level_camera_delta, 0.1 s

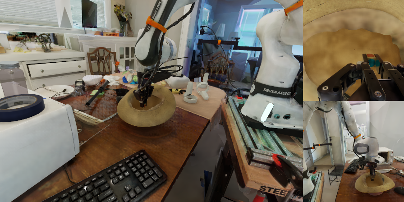R -18 334 688, -1 100 0, -59 -1 -81, 19. Camera 414, 3 42 91, 100 -7 0

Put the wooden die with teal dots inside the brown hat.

R482530512501503502481
